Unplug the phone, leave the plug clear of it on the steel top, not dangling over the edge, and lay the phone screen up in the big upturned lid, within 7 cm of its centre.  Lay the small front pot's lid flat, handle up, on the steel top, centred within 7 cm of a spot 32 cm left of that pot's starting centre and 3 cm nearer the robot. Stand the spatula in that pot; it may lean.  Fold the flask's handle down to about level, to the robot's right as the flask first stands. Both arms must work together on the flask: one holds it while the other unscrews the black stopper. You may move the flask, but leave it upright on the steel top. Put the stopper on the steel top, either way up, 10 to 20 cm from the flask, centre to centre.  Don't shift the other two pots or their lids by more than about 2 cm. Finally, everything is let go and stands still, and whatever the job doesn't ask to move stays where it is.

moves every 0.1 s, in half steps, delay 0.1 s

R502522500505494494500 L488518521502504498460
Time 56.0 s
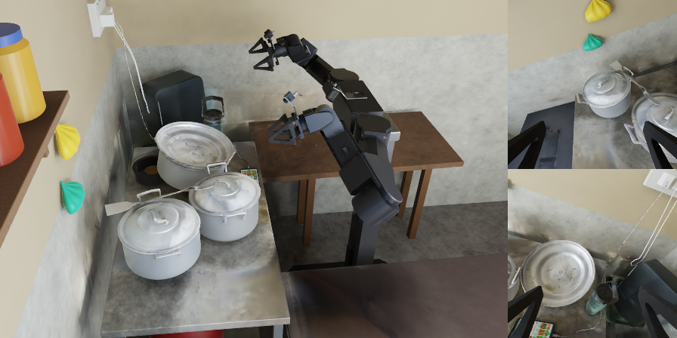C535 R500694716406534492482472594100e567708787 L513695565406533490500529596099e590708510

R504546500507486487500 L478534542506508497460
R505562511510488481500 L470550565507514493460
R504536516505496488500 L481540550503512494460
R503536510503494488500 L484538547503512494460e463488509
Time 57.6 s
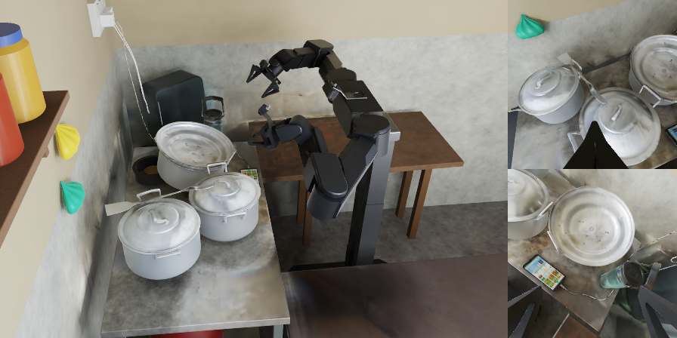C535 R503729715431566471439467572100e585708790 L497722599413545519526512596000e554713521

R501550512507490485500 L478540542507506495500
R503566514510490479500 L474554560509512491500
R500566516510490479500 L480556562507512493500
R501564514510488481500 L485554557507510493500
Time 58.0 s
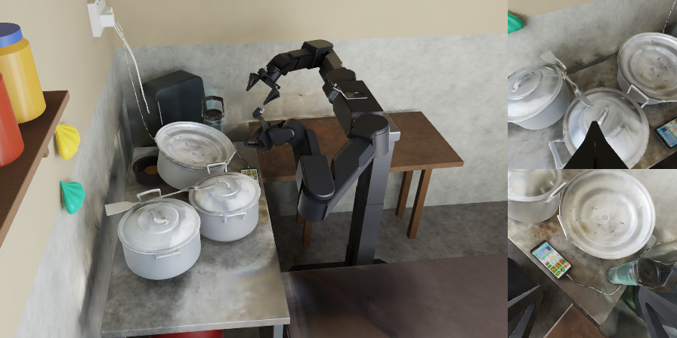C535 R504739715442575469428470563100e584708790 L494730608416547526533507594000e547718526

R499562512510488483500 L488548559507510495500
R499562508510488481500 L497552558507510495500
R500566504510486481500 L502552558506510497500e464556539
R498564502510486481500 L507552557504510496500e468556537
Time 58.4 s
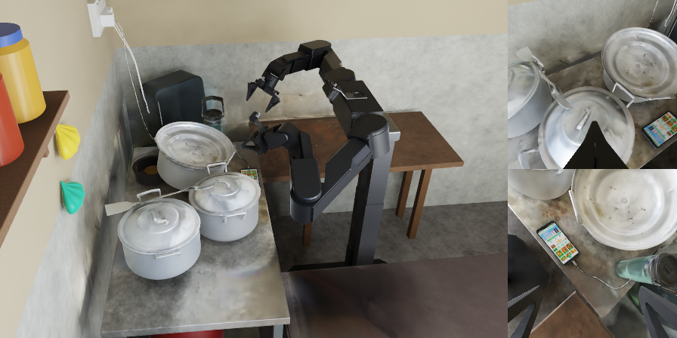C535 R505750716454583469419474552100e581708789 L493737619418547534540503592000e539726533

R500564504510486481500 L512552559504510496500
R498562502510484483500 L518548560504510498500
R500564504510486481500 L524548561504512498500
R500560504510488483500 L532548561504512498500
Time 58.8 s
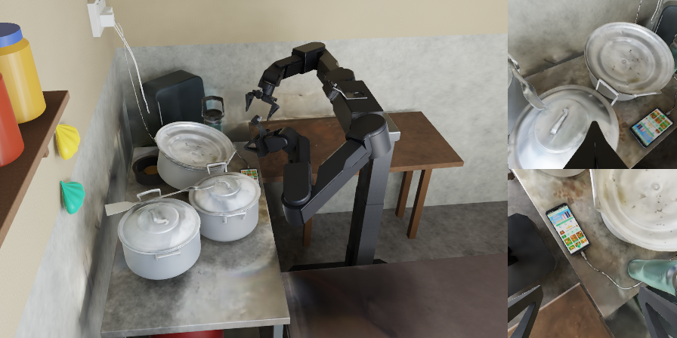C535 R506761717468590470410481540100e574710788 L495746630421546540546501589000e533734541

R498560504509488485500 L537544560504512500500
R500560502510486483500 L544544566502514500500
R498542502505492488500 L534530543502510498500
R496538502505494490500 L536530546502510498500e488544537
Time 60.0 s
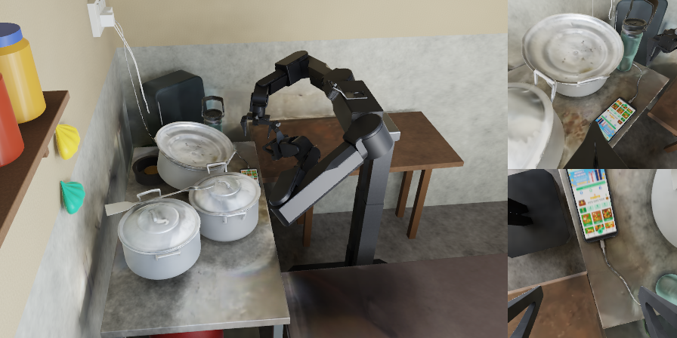C535 R505787716493598479401496515100e555720783 L514765657428541556562500579000e525756566

R486562499511486493500 L520536542502504500500
R485576489509484491500 L531538559504508502500
R481576486509486493500 L533558555502506498500e524568546
R477576492509488495500 L522558548e528564541
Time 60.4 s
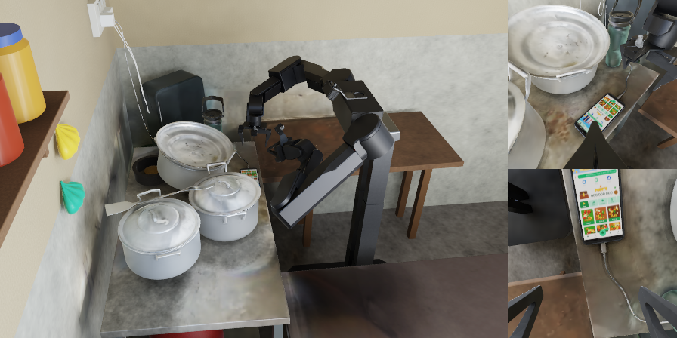C535 R502799715498599485400498503100e547725779 L518771666430539560565500576000e527765573

R479566488506490497500 L515554538
R481568488508490497500 L505550535498498498500
R481570490508486497500 L499552534498496498500
R483566488506488497500 L499554528498494496500
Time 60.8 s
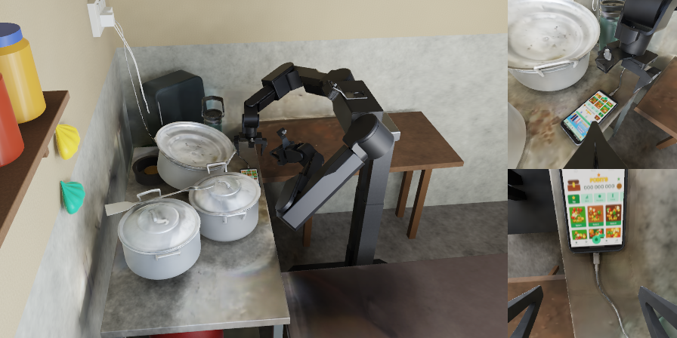C535 R498811713499599490400499493100e540731773 L519780672429540559564500577000e531773578

R489556491504496496500 L494562524497492492500
R494550495 L482568518495488491500
R500538498 L481552512496488496500
R504522498 L475550508497486494500e525530514
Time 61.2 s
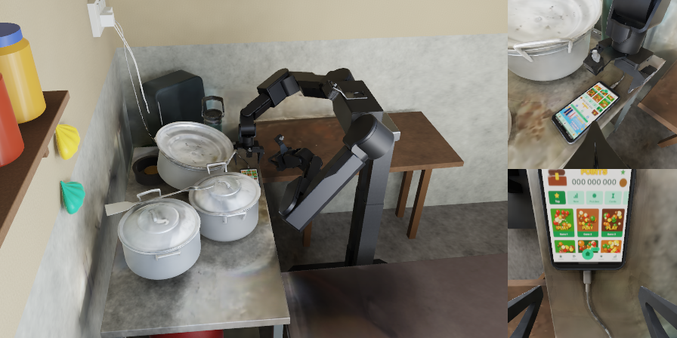C535 R496819711501600492400500491100e535735769 L518792676428545554560500580000e535778582

R502510500 L466556503497482492500
R500508500 L468556501497482492500
R502506498 L468558501495482491500
R502506498 L464554501497482492500
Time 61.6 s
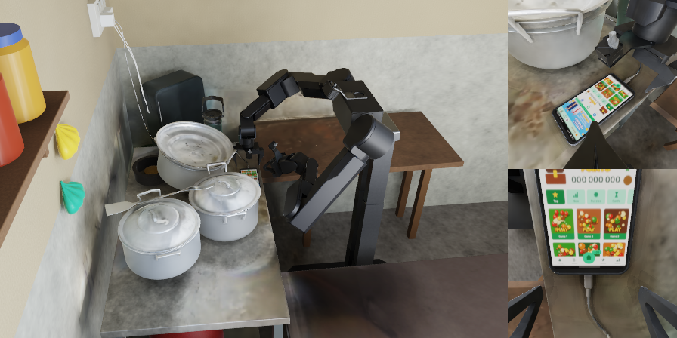C535 R496820711501600492400500491100e535736769 L512801676426550545552500585000e538783585

R502506498 L464554501497482492500
R502506498 L480536498497488494500
R502504500 L484528500498490496500
L484526504500492496500
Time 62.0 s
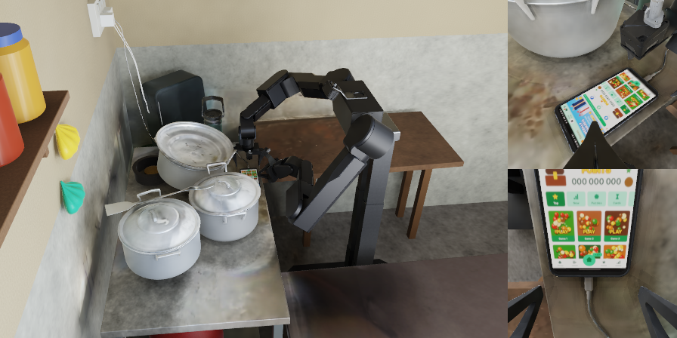C535 R496820711501600492400500491100e535737769 L507808675424553538545500589000e540785587

L484530502499490494500
L488526499498492496500
L490518503500494498500
L492518501500494496500
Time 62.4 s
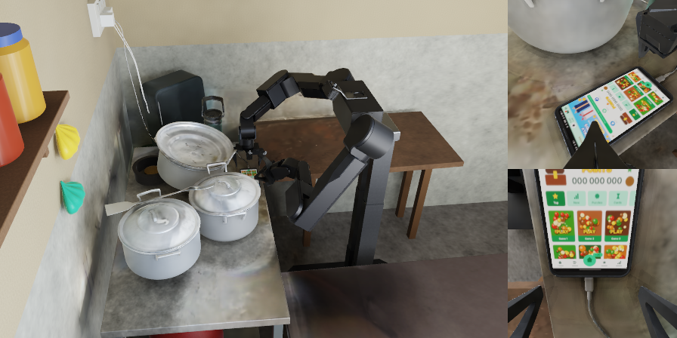C535 R496820711501600492400500491100e535737769 L504813675424555534541500591000e541786589

L494518503500494496500
L494516503500494498500
L496518504500494496500
L498514504
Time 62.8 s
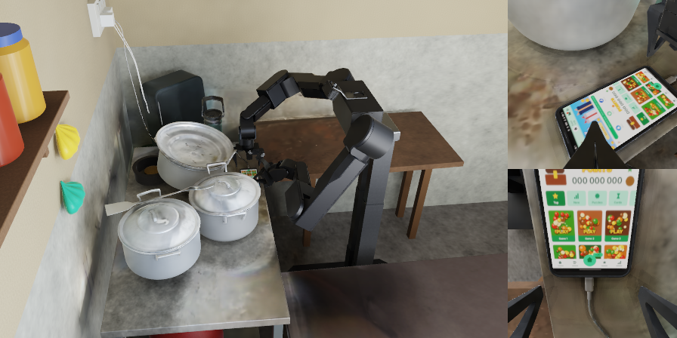C535 R496820711501600492400500491100e535737769 L502815675424557531538501592000e542787590

L500506504
L502504504
L502504504
L504504504
L504504504
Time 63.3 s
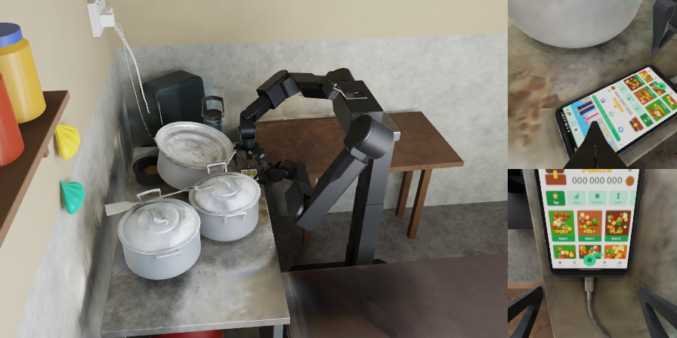C535 R496820711501600492400500491100e535737769 L502816675424557531538500593000e542787590

L504502504
hold
hold
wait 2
R500512500500498500460 L498510504
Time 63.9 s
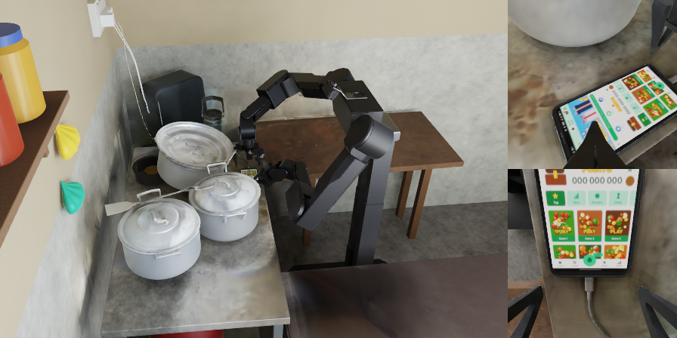C535 R496820711501600492400500491100e535737768 L502816675424557531537500593000e543788591

R502522500500498500460 L493520505
R504518496500500498460 L494526503
R503506492498498500460 L494522499
R499496490498498500460 L496514498
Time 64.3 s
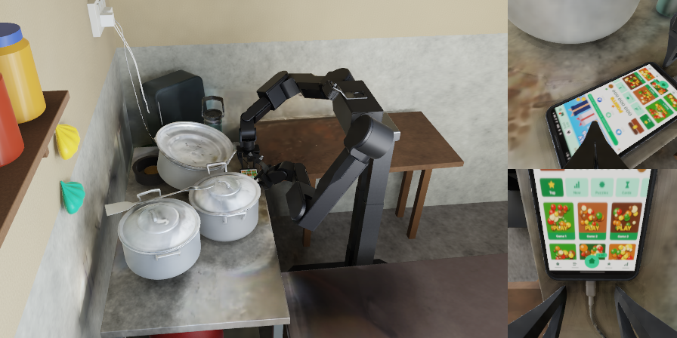C535 R497823712501600492400500491034e535738768 L501819676424556531537499593000e544789591

R499494494500498500466 L501516494
R497494492498500502485 L503518492
R497494492498500502493 L503522492
R497494492498500500493 L503520490
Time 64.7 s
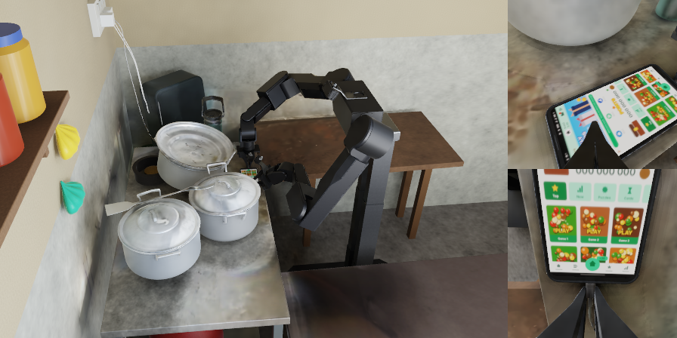C535 R497823712501600493400500491008e535738768 L500819677423555532537499593000e545790591

R499494492498498500493 L505520490494498497500
R496494500 L503520490494498497500
R497494508 L503518490
R496496516 L501518490
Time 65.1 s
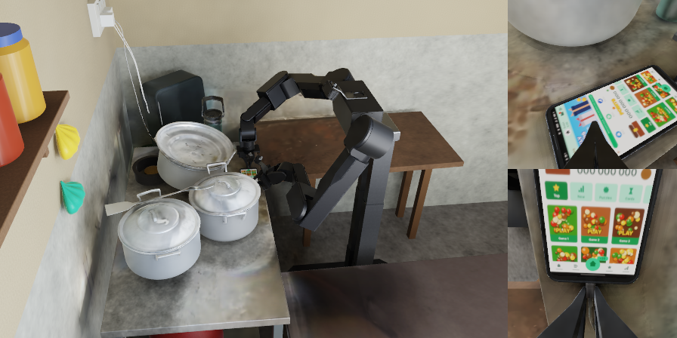C535 R497823712502600492401501490008e535738768 L500819677423555532537498593000e545790592

R496496522 L503518490
R493494531502498500494 L501518488
R490490541502492502494 L501518490
R486490543504482502494 L501518490
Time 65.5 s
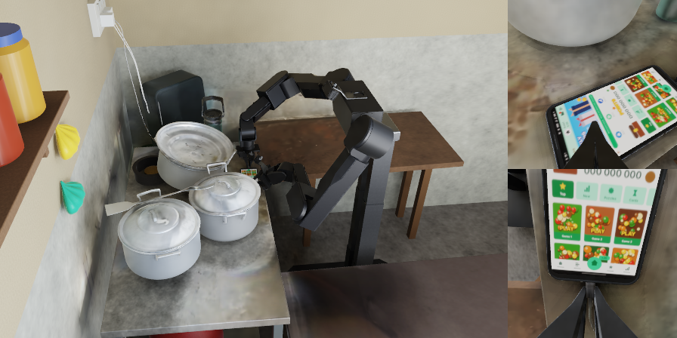C535 R497823712503599489401501483008e535737768 L500819677423555532537499593000e545790592

R478488544506476503494 L503516490
R470488537506472505494 L501516490
R474488520502468504494 L503516490
R482490504500482502494 L503516490
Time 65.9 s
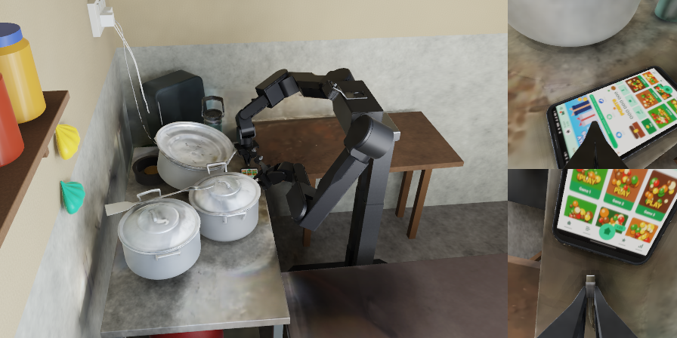C535 R496823721504600495408502461008e534735768 L500819677423555532537499593000e545790592

R478488496498482502494 L503516490
R478490500498472502494 L503516490
R478488502502482504494 L503516490
R488494495500490502494 L503516490
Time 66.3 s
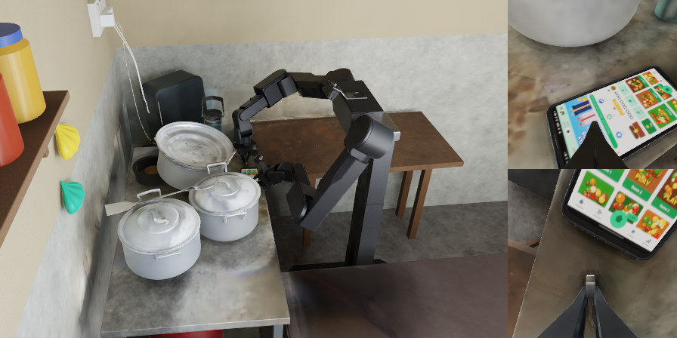C535 R492822722504600495414501449008e532735767 L500819677423555532537499593000e545790592

R492504495498488502494 L503516490
R492504497500490502494e485484491 L503516490
R495498493e487484491 L503516490
R494498495 L503516490
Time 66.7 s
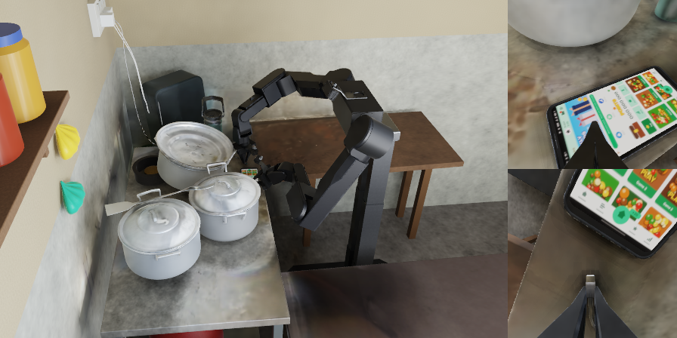C535 R492823722505600495417501445008e531733766 L500819677423555532537499593000e545790592

R495498493 L503516490
R497498494 L503516490
R495498493 L503516490
R497498492 L503516490
R495498493 L503516490
R495498493 L503516490
R495498493 L503516490
R495498493 L503516490
R497498494 L503516490
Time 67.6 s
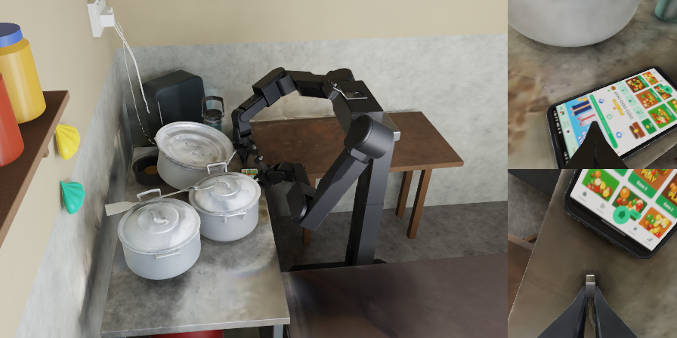C535 R492823722505600495417501444008e530733766 L500819677423555532537499593000e545790592

R497498494 L503516490
R497498494 L503516490
R497498494500498500540 L503496492
R497498494500498500540 L503478494
R501482490500500500540 L522462482501506506500
R509468495500502500540 L539448472508510517500
R507462495498502502540 L542450464511510515500
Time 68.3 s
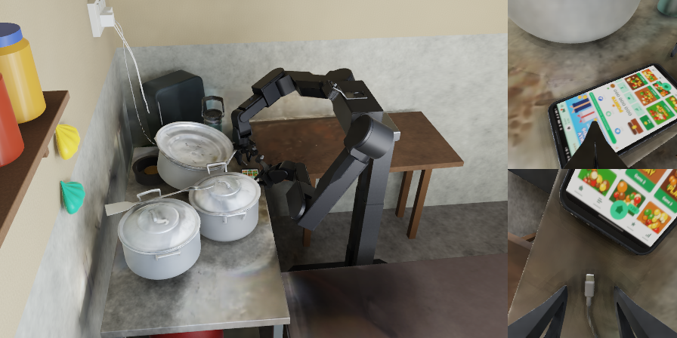C535 R493822720505600496417502444061e530732765 L503816674422553532538501592000e545789589

R503464488496506502539 L548460462509510513500
R507470487496512502523e505478509 L556456463510512517500
R508476483496514502509e503480506 L562458456512512517500
R509482495500508500500 L545470466509508511500
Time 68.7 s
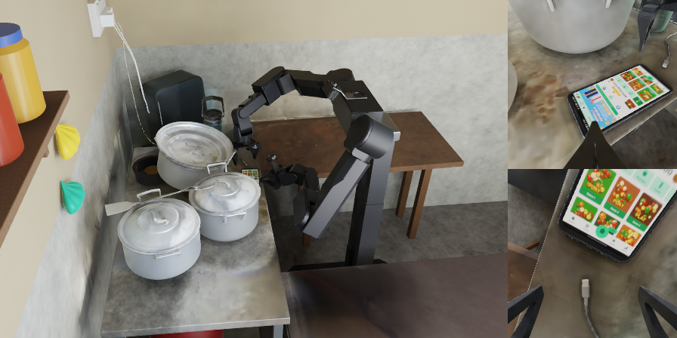C535 R493817715504600493413500450099e530731766 L512810667418543539544501590000e548790579

R513490491498512500500 L545470468509508509500
R516488479496518500500 L548454464510510517500
R519488474496518498500 L559458449510510517500
R517494486498512498500 L544472464507508509500
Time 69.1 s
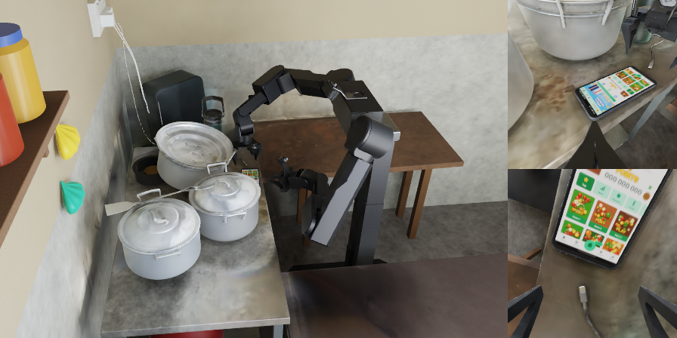C535 R494815710503600491408499461099e530730766 L521805660417533545548502588000e553790571

R516496475496516498500 L522480484506504503500
R520494456494526497500 L504478498
R524498440494524497500 L502482498
R528506438494520495500 L502484496
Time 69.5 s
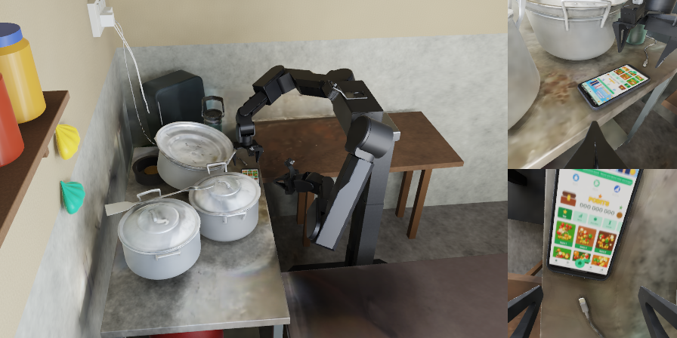C535 R495814704500599489402498479099e529731765 L523805658417532546549501587000e556790567

R526508438492514495500 L502484498
R522504460494504495500 L502484496
R517502469496504496500 L500488496
R511502469496508498500 L498494496
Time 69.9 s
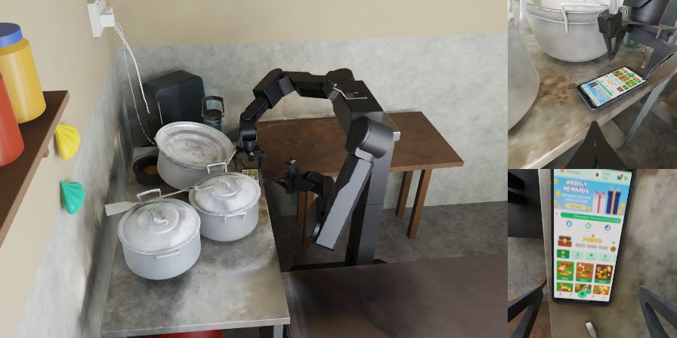C535 R496815697500599487401499488099e528733763 L524803658417531547549500587000e556790567

R514504463494504497500 L496496496
R517502465494502495500 L498496498
R512502475496504498500
R512502477
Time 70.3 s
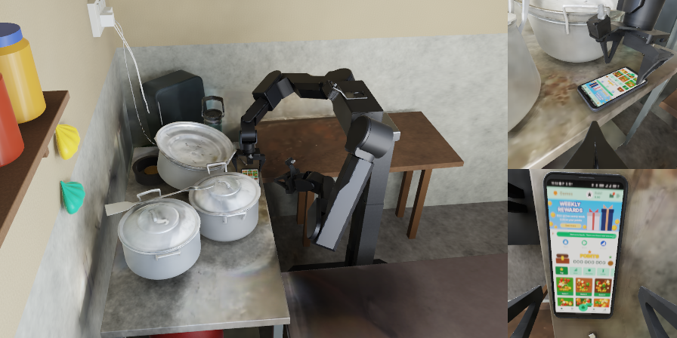C535 R497816692500599485400499493099e527735761 L524803658417531547549500587000e556790566

R514502477496502498500
R512500475496504498500
R512498475
R512496481
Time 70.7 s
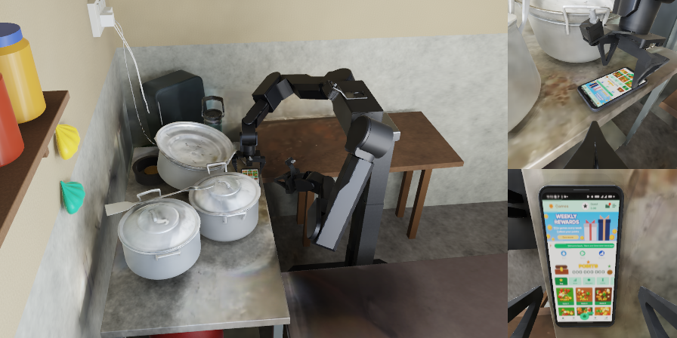C535 R497817689500599486400499497099e526736760 L524803658417531547549500587000e556790566

R509496487
R509496491
R509496493
R509496493
R509496493
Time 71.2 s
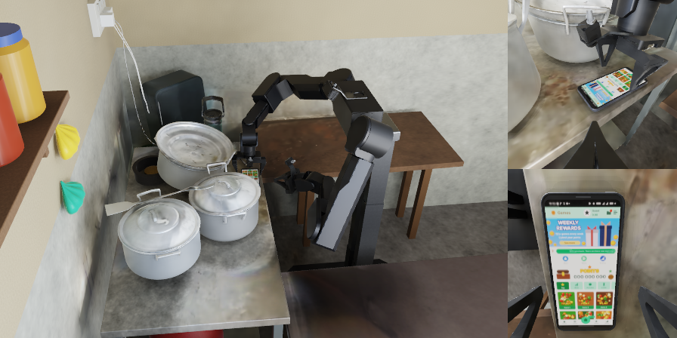C535 R498817688500599485400499496099e526737760 L524803658417531547549500587000e556790566

R507498495
R502498498
R502500500
hold
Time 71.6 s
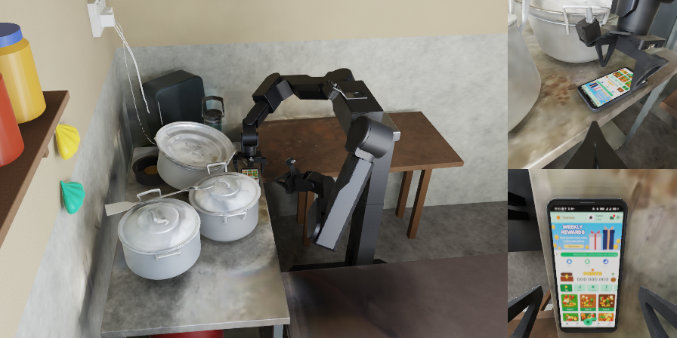C535 R498817687501599484400500496099e526737760 L524803658417531547549500587000e556790566

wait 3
R503506494
R503512490
R505512488
R503514488
R499516494
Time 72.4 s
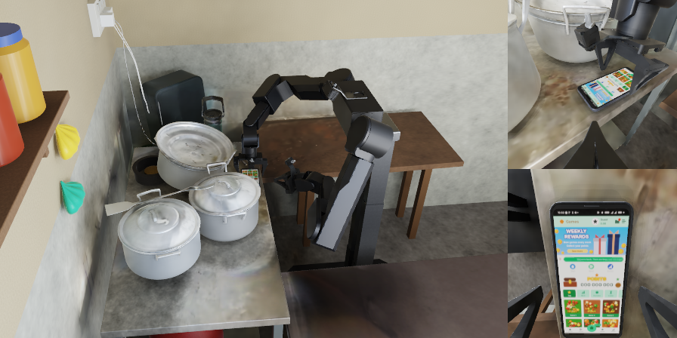C535 R499818686501599484400500496099e526738759 L524803658417531547549500587000e556790566

R500516496
R498516498
R494518499
R494518501
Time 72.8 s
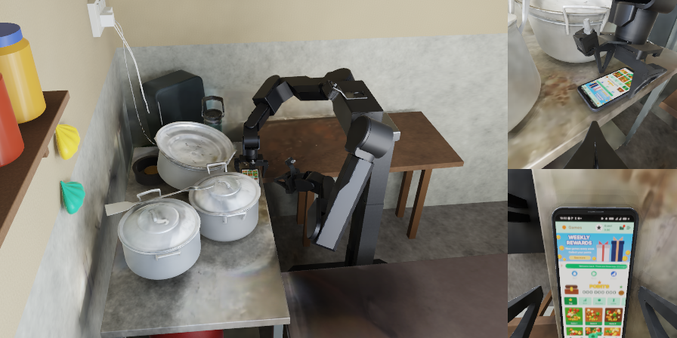C535 R500820685501598483400500495099e525739759 L524803658417531547549500587000e556790566

R492514503
R491510505
R492508503
R491508505
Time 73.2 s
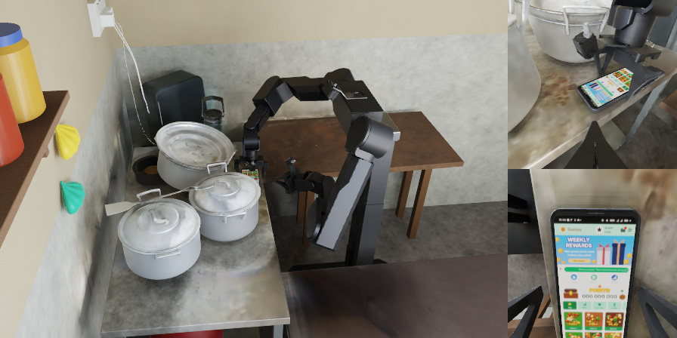C535 R500821685501599483400500495099e525740758 L524803658417531547549500587000e556790566

R496506504
R500504502
hold
hold
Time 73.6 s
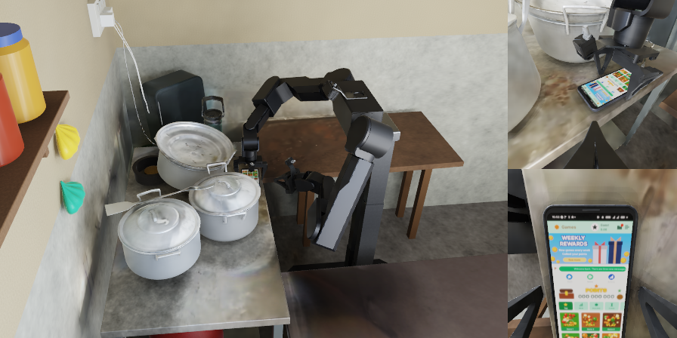C535 R499821685501599483400500496099e525740758 L524803658417531547549500587000e556790566

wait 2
R500500500500500500492
R500500500500500500492
R500500500500500500485
R500500500500500500485
R500500500500500500485
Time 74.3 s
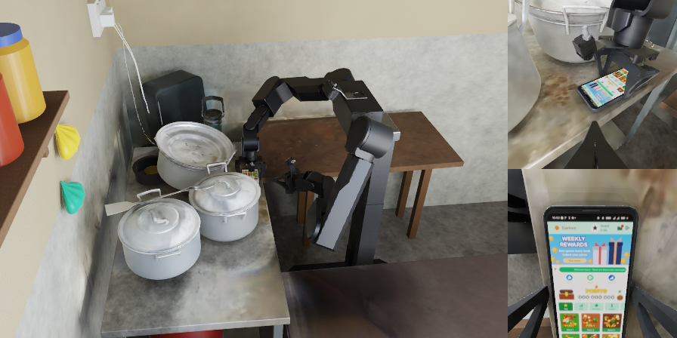C535 R499821685501599483400500496079e525740758 L524803658417531547549500587000e556790566

R500500500500500500485
R500500500500500500492
R500500500500500500492
R506482505498500500492
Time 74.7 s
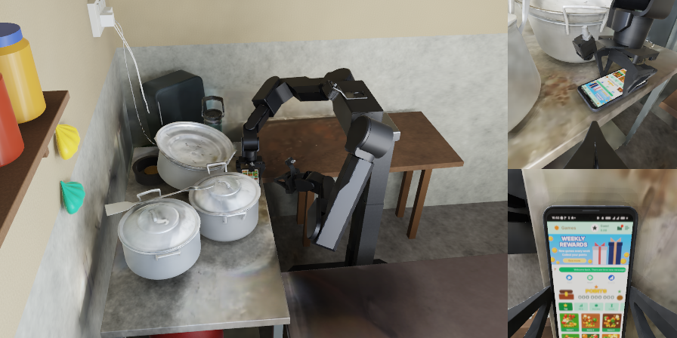C535 R499821685501599483400500496079e525740758 L524803658417531547549500587000e556790566

R511462509
R531426517
R548398525
R540374522495500508490
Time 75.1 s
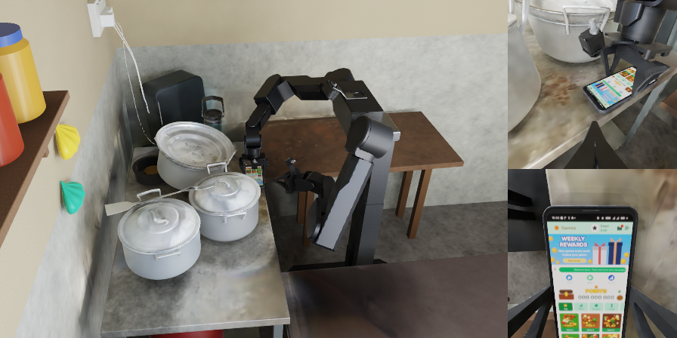C535 R506814689504599485400503497079e528736762 L524803658417531547549500587000e556790566

R531366513495504510490
R516362505495508514490
R504360502494512518490
R486370503494514518490
